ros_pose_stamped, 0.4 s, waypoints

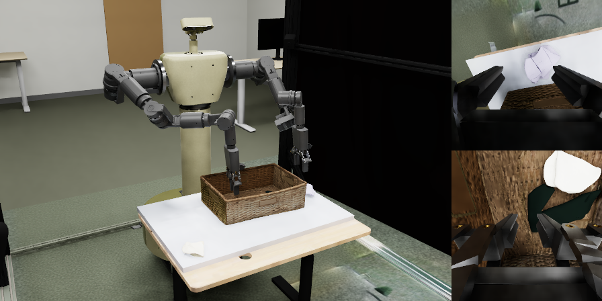R 420 -2 67, 0 9 -100, 99 -16 -1, 31. L 441 343 111, 2 9 -100, 98 -20 0, 75. Camera 1909 -836 874, -83 44 -34, 47 88 0
right_pose: {position: {x: 0.4197, y: -0.0019, z: 0.0671}, orientation: {x: -0.761, y: -0.647, z: -0.030, w: 0.033}}
right_gripper: {position: 0.0309}
left_pose: {position: {x: 0.4407, y: 0.3431, z: 0.1111}, orientation: {x: -0.773, y: -0.633, z: -0.036, w: 0.028}}
left_gripper: {position: 0.0749}

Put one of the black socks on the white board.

right_pose: {position: {x: 0.4268, y: 0.0022, z: 0.0315}, orientation: {x: -0.759, y: -0.650, z: -0.032, w: 0.033}}
right_gripper: {position: 0.0329}
left_pose: {position: {x: 0.4406, y: 0.3433, z: 0.1110}, orientation: {x: -0.773, y: -0.632, z: -0.036, w: 0.028}}
left_gripper: {position: 0.0775}
